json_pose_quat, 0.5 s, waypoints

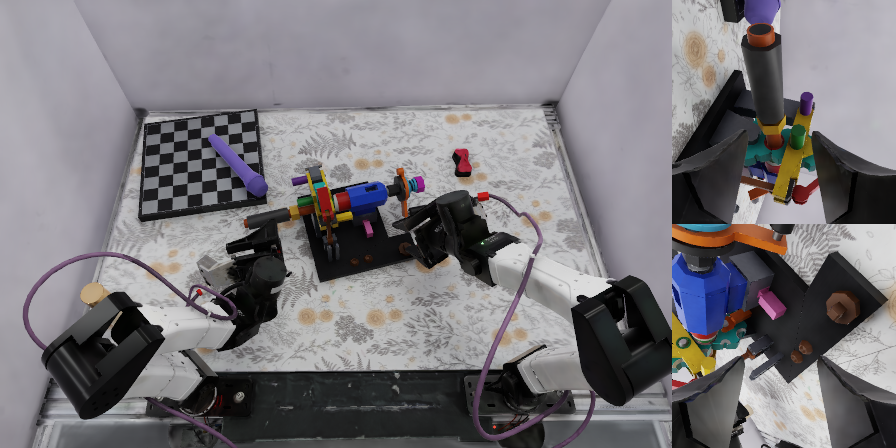R 307 -109 103, 65 32 -69, -53 -46 -71, 59. L 302 172 122, 95 19 -25, 25 6 97, 55. Camera -181 24 963, 51 2 -86, 0 -100 -2
{"right": {"position": [0.307, -0.109, 0.103], "rotation": [0.315, -0.822, 0.413, -0.234], "gripper": 0.059}, "left": {"position": [0.302, 0.172, 0.122], "rotation": [0.388, 0.499, 0.615, 0.471], "gripper": 0.055}}

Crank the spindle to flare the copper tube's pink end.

{"done": true}
